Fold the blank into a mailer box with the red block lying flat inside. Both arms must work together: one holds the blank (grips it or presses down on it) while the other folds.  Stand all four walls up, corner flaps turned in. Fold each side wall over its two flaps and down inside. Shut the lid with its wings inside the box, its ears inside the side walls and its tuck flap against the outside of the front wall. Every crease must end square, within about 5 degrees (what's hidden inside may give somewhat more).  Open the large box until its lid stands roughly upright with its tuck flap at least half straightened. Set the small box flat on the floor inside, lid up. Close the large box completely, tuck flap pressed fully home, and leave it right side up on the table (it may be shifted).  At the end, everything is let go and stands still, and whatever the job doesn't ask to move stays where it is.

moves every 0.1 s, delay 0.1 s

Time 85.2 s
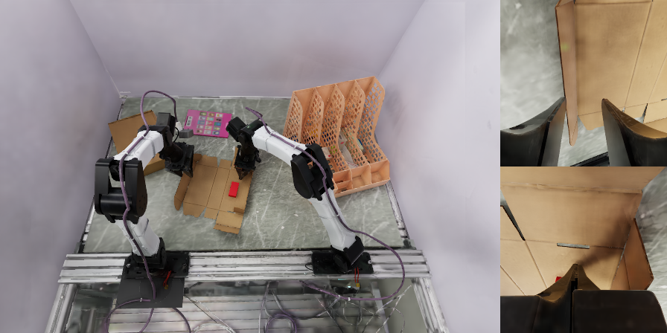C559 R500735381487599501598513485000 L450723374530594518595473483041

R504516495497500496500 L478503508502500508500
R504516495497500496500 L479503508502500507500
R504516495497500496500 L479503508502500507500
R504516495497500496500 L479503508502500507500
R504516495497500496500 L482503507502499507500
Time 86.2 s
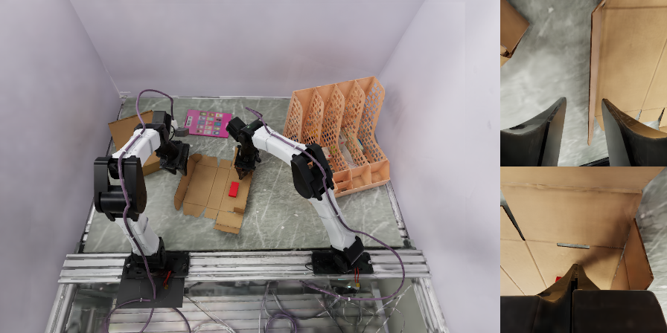C559 R500735381487599501598513485000 L444724376524595520596480482041

R504516495497500496500
R504516495497500496500
R504516495497500496500 L505503499500500498500
R504516495497500496500 L508505498
R504516495497500496500 L511507497500499497500
R504516495497500496500 L510507496500499497500
R504516495497500496500 L512507495499499496500
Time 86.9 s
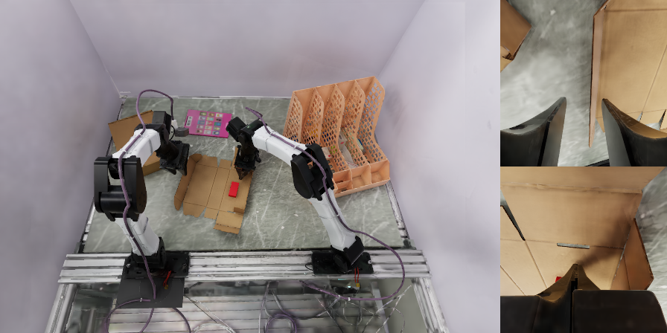C559 R500735381487599501598513485000 L444725377523595520596480482041

R504516494497500496500 L514506496499500496500
R504516495497500496500 L516506496500500495500
R504516495497500496500 L517508495499500495500
R505516495497500496500 L515507494499500495500
R504516495497500496500 L513504496499500496479
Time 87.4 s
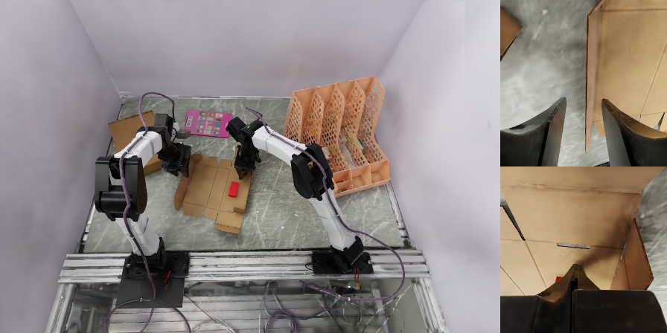C559 R500735381487599501598513485000 L446727376525595520596479483041

R504516495497500496500 L511503497499500496479
R504516495497500496500 L510503496499500497486
R504516495497500496500 L509503496499500497500
R504516495497500496500 L509503496499500497500
R504516495497500496500 L508502496499500497500
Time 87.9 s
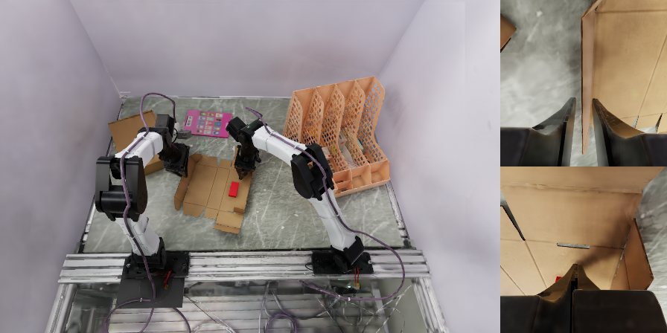C559 R500735381487599501598513485000 L447727376526594520596478483020

R504516495497500496500 L505501498
R504516495497500496500 L503500499500500499480
R504516494497500496500 L501500500500500499480
R504516495497500496500 L500500500500500500488
R504516495497500496500
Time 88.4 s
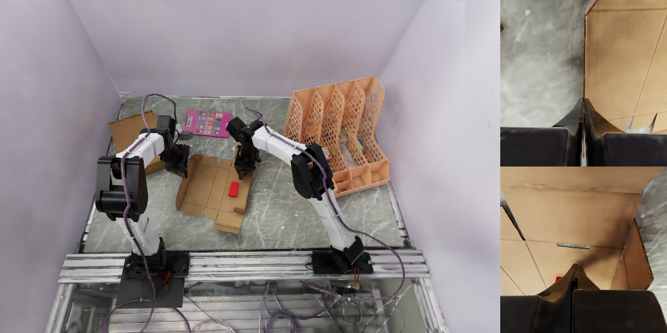C559 R500735381487599501598513485000 L449728375528594520595475483001

R504516495497500496500
R504516495497500496500
R504516495497500496500
R504516495497500496500
R504516495497500496500
R504516495497500496500
R504516495497500496500
R504516495497500496500
R504516495497500496500
R504516495497500496500
R504516495497500496500 L502483499498500494500
R504516495497500496500 L504465499497500489500
R504516495497500496500 L510449497495501484500
R504516495497500496500 L518439495494501480500
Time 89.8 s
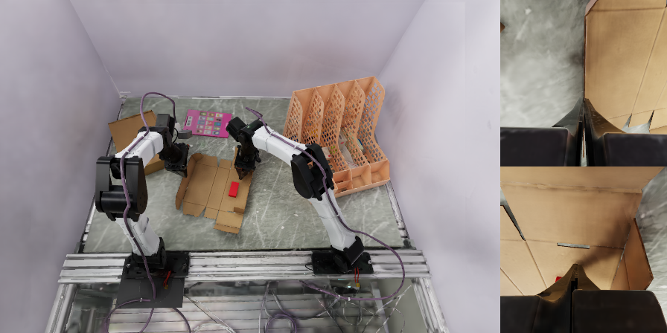C559 R500735381487599501598513485000 L449724375530593519595473484001

R505516495497500496500 L527439492495501480500
R505516494497500496500 L534441490495501480500
R505516494497500496500 L542446487496500484500
R505516494497500496500 L549447486497500488500
R505516494497500496500 L553453484498499495500
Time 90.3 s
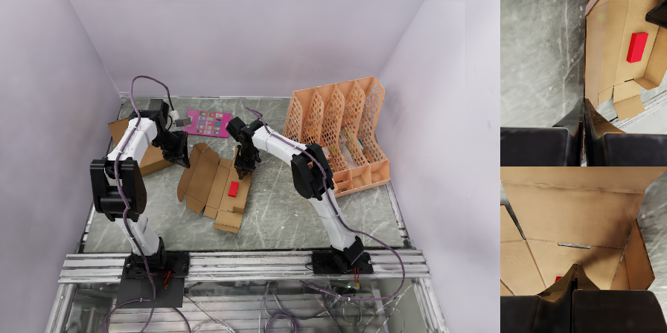C559 R499735381487599501598513485000 L456707375545588515589457484001

R505516494497500496500 L550460485500499499500
R505516494497500496500 L532470488
R505516494497500496500 L523477490501497505500
R505516494497500496500 L517480493502496508500
R505516494497500496500 L517481494503496509500
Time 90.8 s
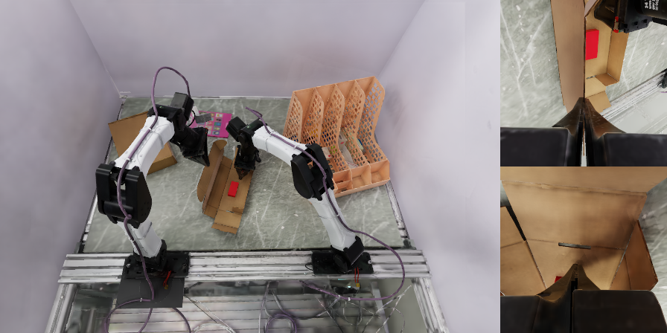C559 R499735381486599501598514485000 L473698371547587513588455482001

R505516494497500496500 L511483495503496507500
R505516494497500496500 L506485496503496507500
R506516494497500496500 L504485497503496506500
R506516494497500496500 L505484497503496506500
R506516494497500496500 L506484497503496505500
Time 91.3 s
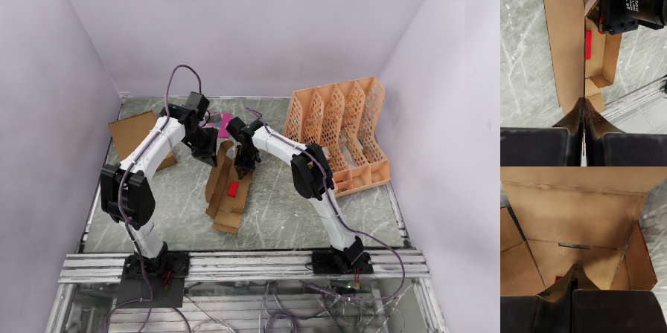C559 R499735381486599501598514485000 L480697370540590515591462482001

R506516494497500495500 L505485498502497505500
R506516494498500495500 L504486498502497505500
R507516495498500495500 L505486499502497504500
R507516495498500495500 L504489499502497504500
R507516495498500495500 L502491499501498503500
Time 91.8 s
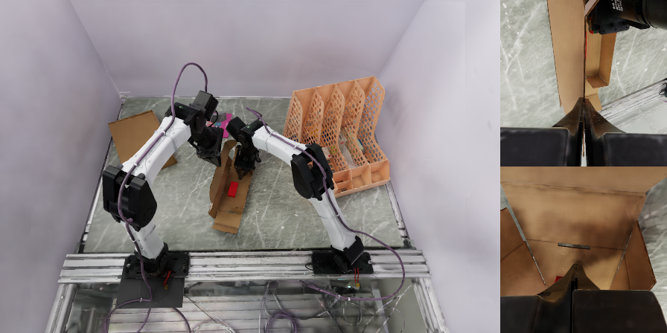C559 R499735381486599501598514485000 L483694369536592517593467482001

R507516495498500495500 L500492500501498502500
R507516495498500495500 L498492500
R507515495498500495500 L498492500
R507516495498500495500 L498492500
R507516495498500495500 L498492500
R507516495498500495500 L499493500
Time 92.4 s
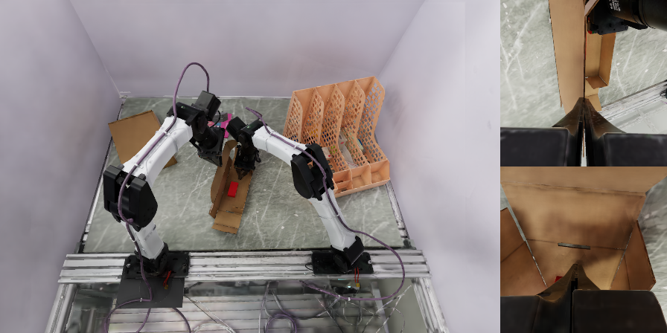C559 R499735381485599501598514485000 L483694369535592518593468482001

R507516495498500495500 L499495500
R507516495498500495500 L500496500
R507516495498500495500 L501498501
R507516495498500495500 L501498501
R507516495498500495500 L501498501
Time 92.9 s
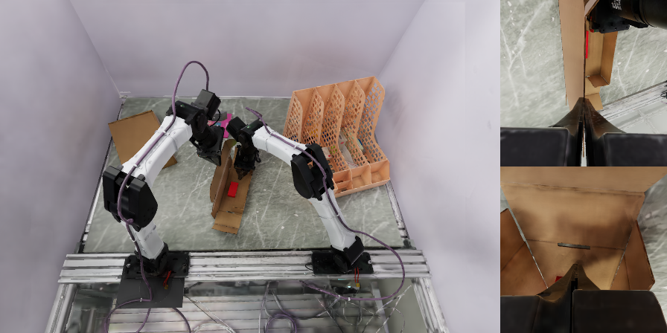C559 R499735381485599500598515485000 L483692369533593518594470483001

R507516495498500495500 L501498501
R507516495498500495500 L501498501
R507516495498500495500 L501499501
R507516495498500495500 L501499501
R507516495498500495500
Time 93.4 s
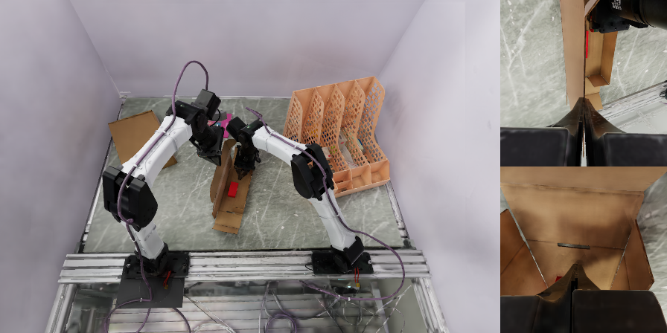C559 R499735381485599500598515485000 L483692369533593518594470484001

R507516496498500495500 L496500502500500497500
R507516495498500495500 L490501503499500494500
R507516495498500495500 L487502504498501492500
R507516496498500495500 L485503503498501492500
R507516496498500495500 L487503502499502492500
R507516496498500495500 L492503501500503494500
R507516496498500495500 L492503500501503495500
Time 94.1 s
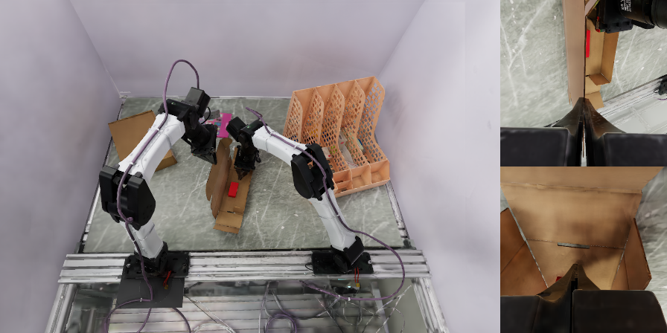C559 R499735381485599500598515485000 L479692370539591516592463486001

R507516496498500495500 L491503500501503495500
R507516496498500495500 L490504500501502495500
R507516496498500495500 L488504500501502495500
R507516496498500495500 L491504499501502496500
R507516496498500495500 L493503499502502498500
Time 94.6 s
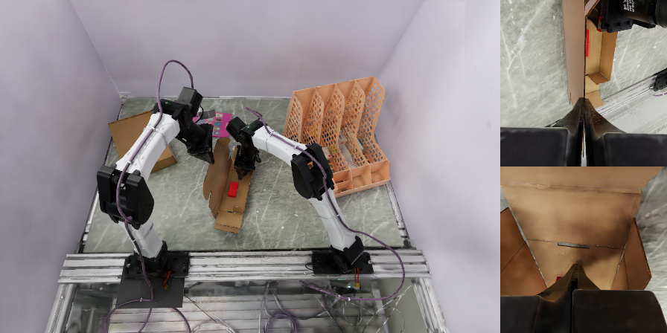C559 R499735381485599500598515485000 L477693371544589514589457487001

R507516496498500495500 L495503498502502499500
R507516496498500495500 L495503498502502499500
R507516496498500495500 L495503498502502499500
R507516496498500495500 L495503498502502499500
R507516496498500495500 L496502499
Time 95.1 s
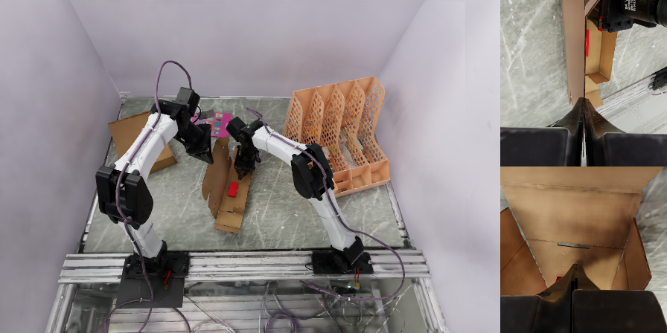C559 R499735381485599500598515485000 L476693371546588514589456487001

R507516496498500495500 L497502499
R507516496498500495500
R507515496498500494500
R507516495498500494500
R507516496498500494500
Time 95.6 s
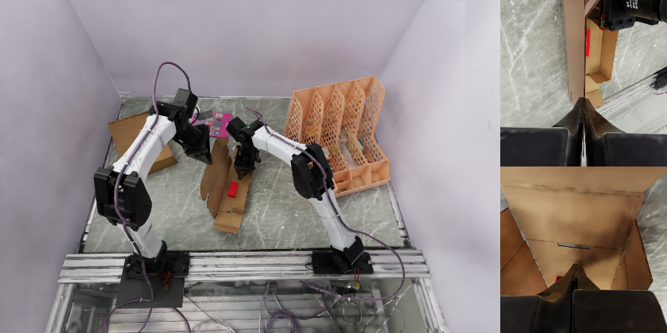C559 R499735381485599500598515485000 L475693370546587515588456485001

R507516495498500494500
R507515496498500495500 L500501500500501500514
R507515496498500495500 L500501500500501500512
R507515496498500495500 L500501500500500500510
R507515495498500494500
R507515496498500495500
R507515496498500495500
R507515495498500495500 L500501501499499501512
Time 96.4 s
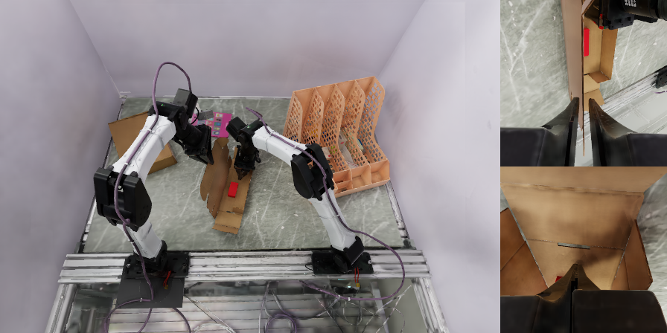C559 R499735381485599500598515485000 L475693370547587515588455483013

R507515495498500494500 L500501501499499501512
R507515496498500494500 L500501501499499501509
R507515496498500495500
R507515496498500495500
R507515496498500495500
R507515495498500494500
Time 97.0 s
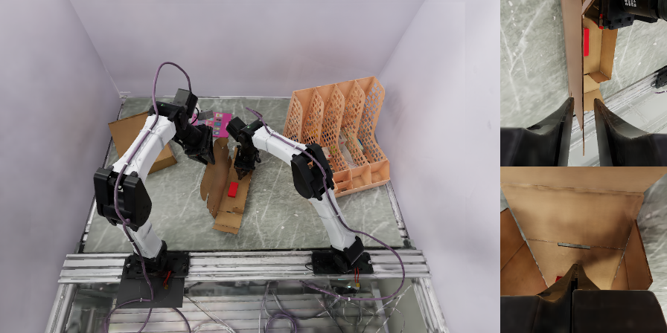C559 R499735381485599500598515485000 L475693370547587515588455484024

R507515496498500495500 L492485499
R507515496498500495500 L485468496
R507515495498500495500 L486470497
R507515496498500495500 L489483495
R507515495498500495500 L495500492497502501500
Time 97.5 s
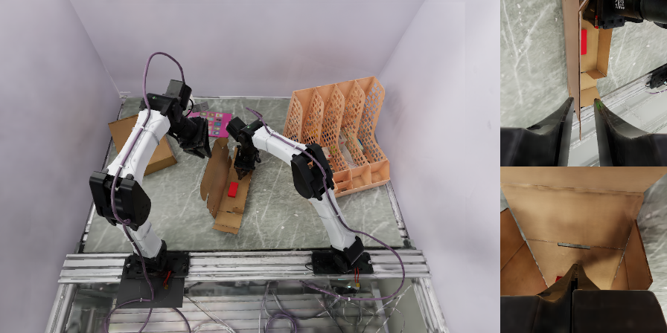C559 R499735381485599500598515485000 L473685371547586518588456485024

R507515496498500494500 L498504492497503501500
R507515496498500495500 L499504495498503501500
R507515496498500495500 L499503496499503500500
R507515496498500495500 L499503497
R507515495498500495500 L500503498
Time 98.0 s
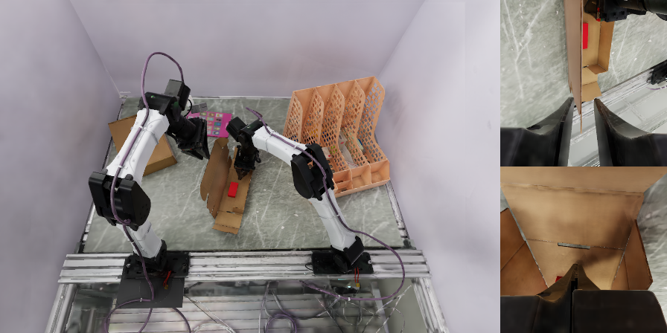C559 R499735381485599500598515485000 L472684370546587516589456485024

R507515496498500495500 L500503499
R507515496498500495500 L500502499
R507515496498500494500
R507515496498500495500
R507515496498500495500
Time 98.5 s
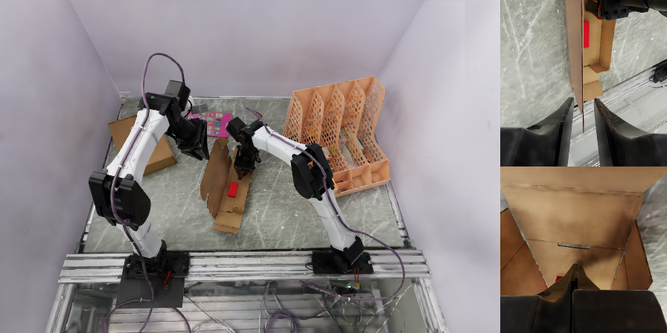C559 R499735381485599500598515485000 L471685369546587515588456484024

R507515496498500495500
R507515495498500495500
R507515495498500494500
R507515496498500495500 L494504513500499497500
R507515496498500495500 L487508525500498493500
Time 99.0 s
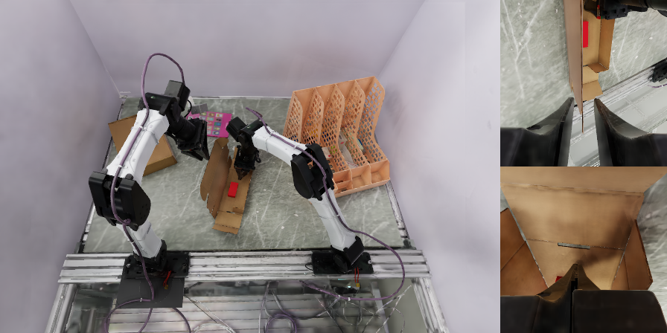C559 R499735381485599500598515485000 L472685369547587515588455484024

R507515496498500495500 L481512537501498490500
R507515496498500495500 L486508534503499491500
R507515495498500494500 L494508536505502489500
R507515495498500495500 L500508537506504487500
R507515496498500495500 L502509537505504486500
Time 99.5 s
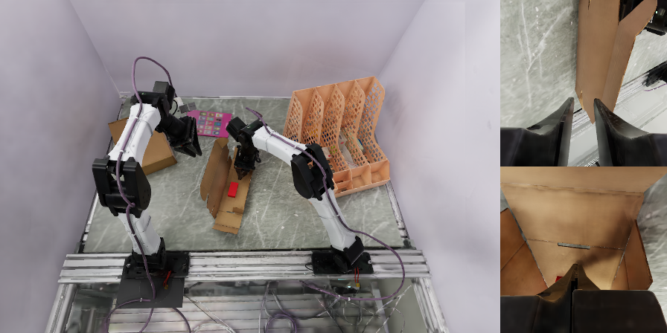C559 R499735381485599500598515485000 L464692378554583512584447491024

R507515496498500495500 L507519534502505485490
R507515496498500495500 L514524528500507485490
R507515496498500495500 L521527526499509484492
R507515496498500494500 L519516520501507488500
R507515495498500494500 L520516519501507487494
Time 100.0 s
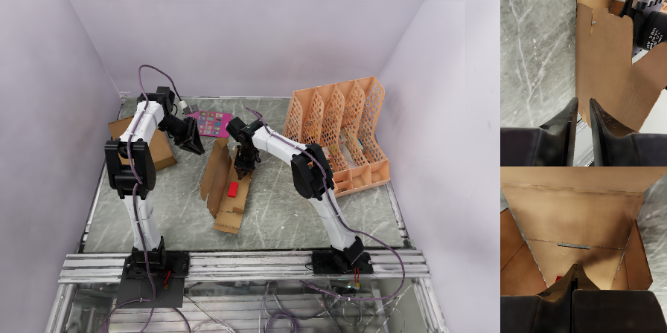C559 R499735381485599500598515485000 L466705387567574504574433492015

R507515496498500495500 L521516518500507487494
R507515496498500495500 L524522521499508485500
R507515496498500495500 L521521516499507487500
R507515496498500495500 L524523511497508487493
R507515496498500494500 L526519511497509486493
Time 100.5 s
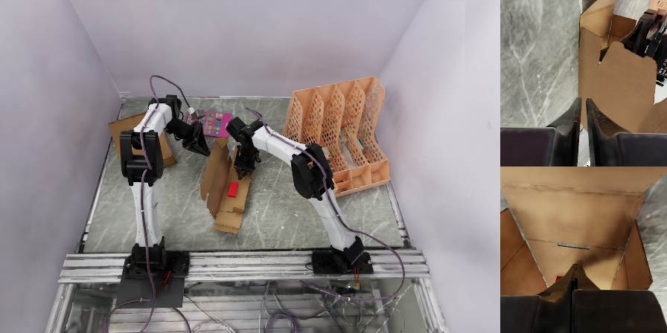C559 R499735381485599500598515485000 L470717393576565495564424493005

R507515496498500495500 L528518514498509485500
R507515496498500495500 L523513506497507488500
R507515496498500495500 L523509496496508491500
R507515495498500495500 L522501494497508493500
R507515496498500494500 L524499497499509494500
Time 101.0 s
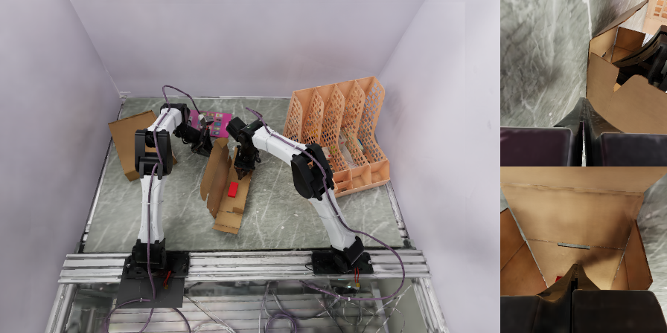C559 R499735381485599500598515485000 L476728397582555487554417491000

R507515496498500495500 L520499495499507495500
R507515496498500495500 L518500492497507496500
R507515496498500495500 L515498492497506496500
R507515496498500495500 L514497495498505496500
R507515496498500495500 L515498494498505496500
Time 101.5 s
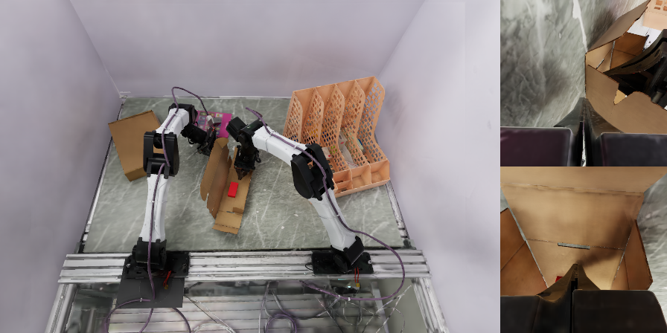C559 R499735381485599500598515485000 L481731397583552480551415487000

R507515496498500494500 L515498493497505497500
R507515495498500494500 L515498494498505497500
R507515496498500495500 L514498494498505497500
R507515496498500495500 L512496494498504497500
R507515496498500495500 L510494495498503497500
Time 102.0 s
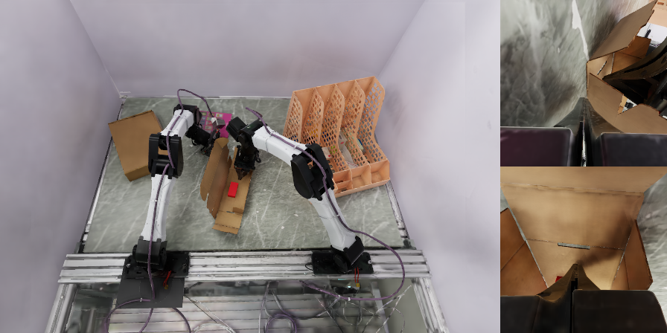C559 R499735381485599500598515485000 L484733397583551476549414486000

R507515495498500495500 L508492495498502498500
R507515496498500494500 L507491495498501498500
R507515496498500495500 L507492496
R507515496498500495500 L508492496
R507515496498500495500 L507493496
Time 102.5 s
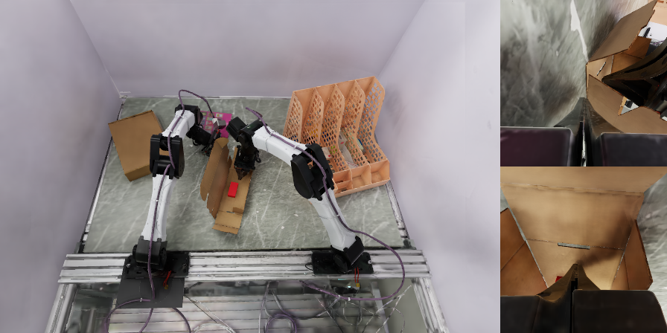C559 R499735381485599500598515485000 L485733396583550475548413486000

R507515495498500495500 L505494498
R507515496498500495500 L503495499
R507515495498500494500 L500496501
R507515495498500494500 L499499502
R507515496498500495500 L499499501
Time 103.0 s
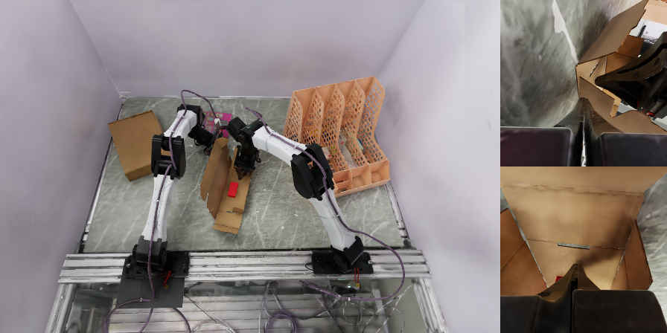C559 R499735381485599500598515485000 L487732395583548473547412487000

R507515496498500495500 L499499501
R507515496498500495500 L499499501
R507515495498500494500
R507515496498500494500
R507515496498500495500
R507515496498500495500
R507515496498500495500 L506501498
R507515495498500495500 L512502495
R507515495498500494500 L518501494
R507515496498500494500 L522496496
R507515496498500495500 L521492501505500499500
R507515496498500495500 L517491501505499499500
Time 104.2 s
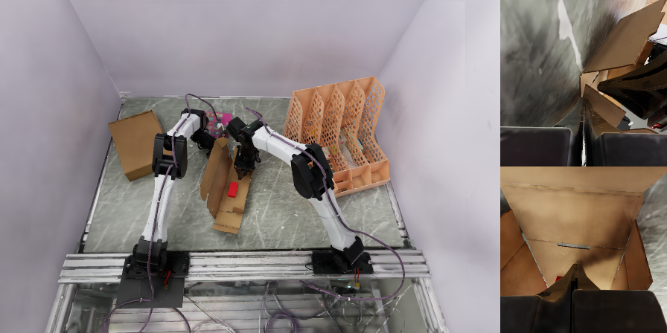C559 R499735381485599500598515485000 L489735392583548471548413490000

R507515496498500495500 L513492501504499499500
R507515496498500495500 L511493499
R507515496498500495500 L511493500
R507515495498500495500 L510493497
R507515496498500495500 L508493495
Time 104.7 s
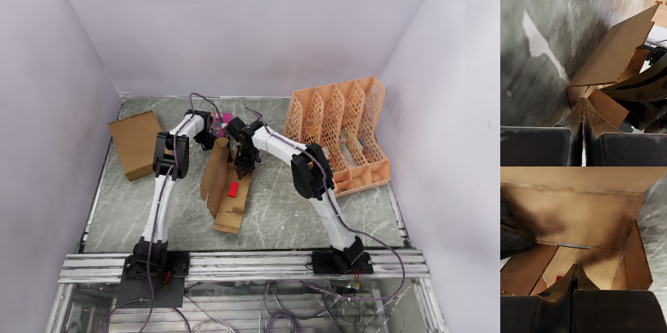C559 R499735381485599500598515485000 L494734391583549473548413488000

R507515496498500495500 L506492494
R507515496498500495500 L504492498
R507515496498500495500 L504492501503499498500
R507515496498500495500 L504493501
R507515496498500495500 L504494501
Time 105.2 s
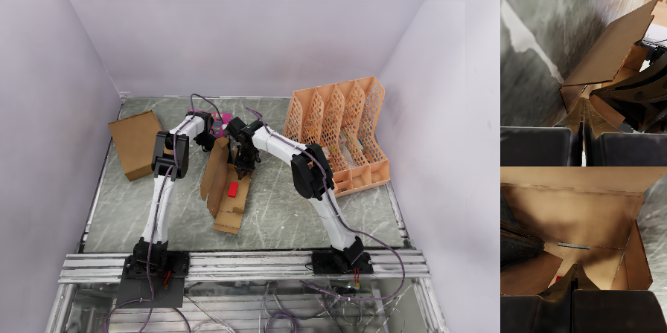C559 R499735381485599500598515485000 L495734390583549473548413488000

R507515496498500495500 L504493501
R507515496498500494500 L504492501
R507515495498500495500 L503493501
R507515496498500495500 L503495501
R507515496498500495500 L502498500
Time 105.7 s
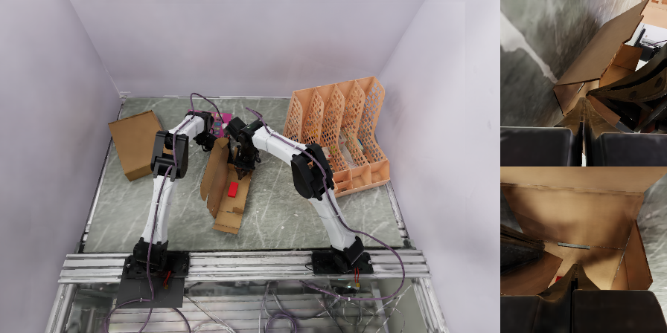C559 R499735381485599500598515485000 L495732390584548475547413487000

R507515496498500495500
R507515495498500495500
R507515496498500495500
R507515495498500494500
R507515496498500495500 L488501508
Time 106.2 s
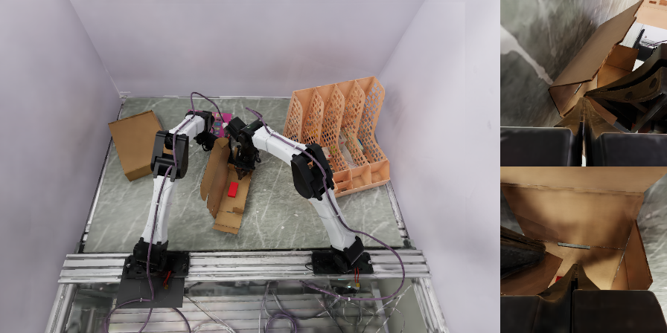C559 R499735381485599500598515485000 L496732390584548475546412486000

R507515496498500495500 L477500516
R507515495498500494500 L463498517499498501500
R507515496498500495500 L451504510497495501500
R507515496498500495500 L452510485493492502500
R507515496498500494500 L461511467493491502500
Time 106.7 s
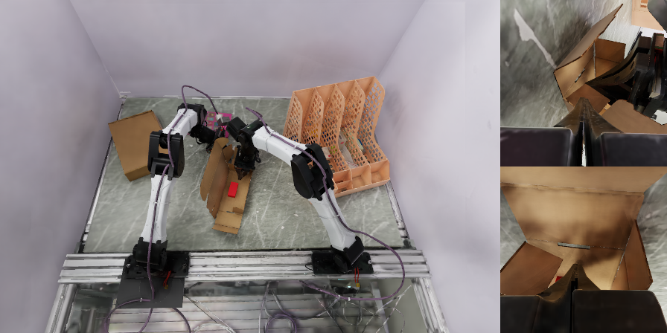C559 R499735381485599500598515485000 L488728395585548479546412485000

R507515496498500495500 L479504471498495502500
R507515496498500495500 L490493479507495501500
R507515496498500495500 L493494483510494501500
R507515496498500495500 L492500475505493501500
R507515496498500495500 L495502478504493501500
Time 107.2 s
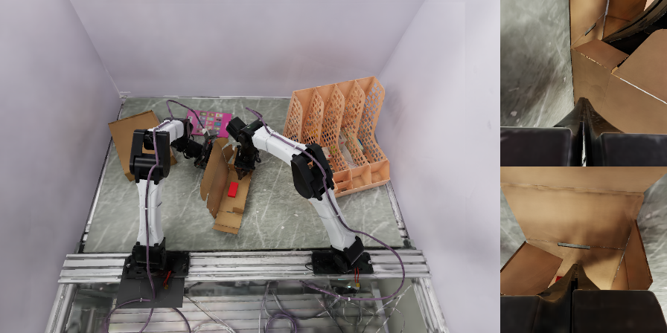C559 R499735381485599500598515485000 L481728379586547482547412495000

R507515496498500495500 L497504487504494501500
R507515496498500495500 L498505488503494501500
R507515496498500495500 L498504495503496500500
R507515496498500495500 L501504497502497500500
R507515496498500495500 L503503499502498500500
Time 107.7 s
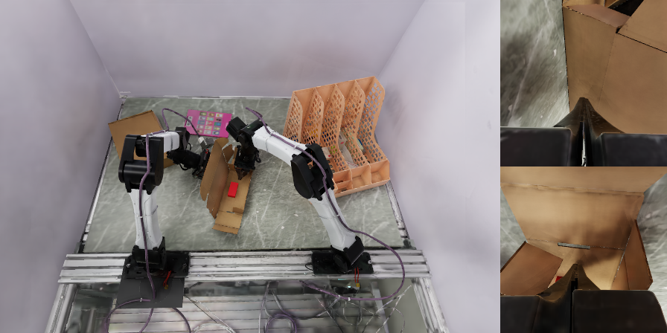C559 R499735381485599500598515485000 L481727370587548488548412497000

R507515496498500494500 L504504496
R507515496498500495500 L505502496
R507515496498500495500 L505502497
R507515496498500495500 L506502499
R507515496498500495500 L507503500
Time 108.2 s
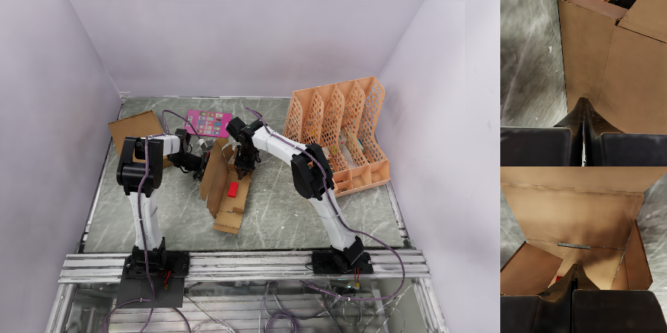C559 R499735381485599500598515485000 L482727368587548490548412496000

R507515496498500494500 L507503500
R507515496498500495500 L505502501
R507515496498500495500 L503502501
R507515495498500495500 L501502502
R507515496498500495500 L501502502
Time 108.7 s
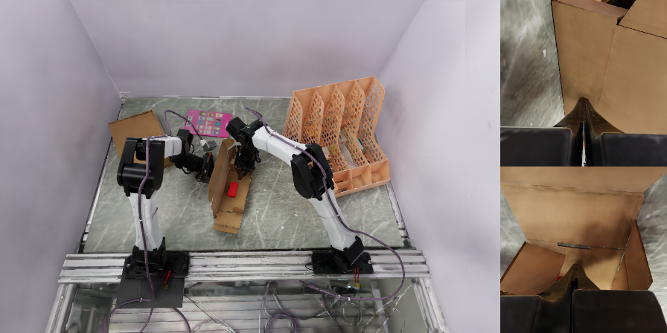C559 R499735381485599500598515485000 L484728367587548490548413496000

R507515496498500494500 L501502502
R507515496498500494500 L501502502
R507515496498500495500 L500502501
R507515496498500495500 L500502501
R507515496498500495500 L500502500
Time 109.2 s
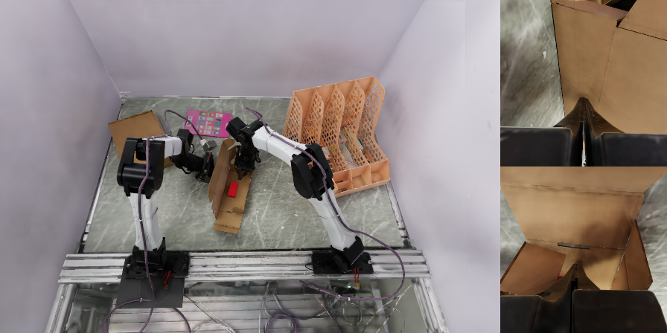C559 R499735381485599500598515485000 L484728368587548490548413496000

R507515496498500495500
R507515495498500494500
R507515496498500494500
R507515496498500495500
R507515496498500495500
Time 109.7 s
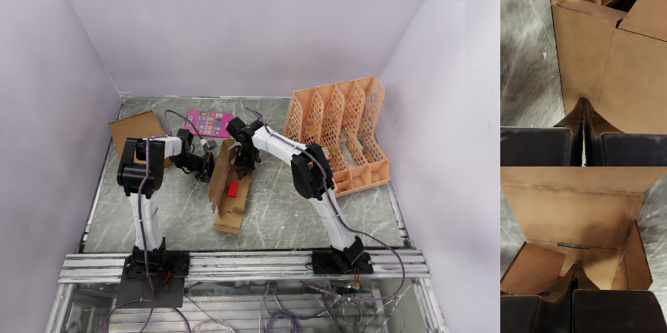C559 R499735381485599500598515485000 L484728368587548491548413496000

R507515496498500495500
R507515496498500495500
R507515495498500494500
R507515496498500495500
R507515496498500495500 L486502495
R507515496498500495500 L472502491500498500500
R507515495498500495500 L468503477499495500500
R507515496498500495500 L469502464499492500500
R507515495498500494500 L476498457501491500500
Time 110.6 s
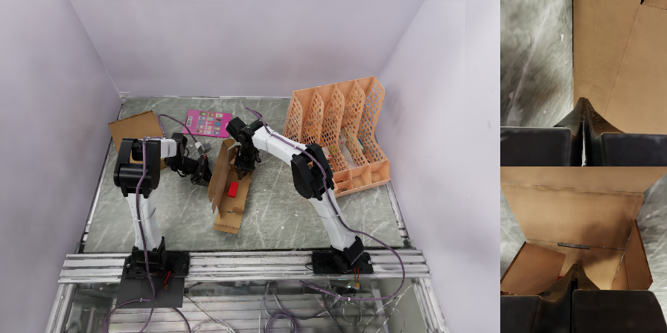C559 R499735381485599500598515485000 L480729366587548492548412497000

R507515496498500495500 L486493473506493500500
R507515496498500495500 L489495482508493501500
R507515496498500494500 L490499486506492501500
R507515496498500495500 L490501481503491501500
R507515496498500495500 L491500483503492501500
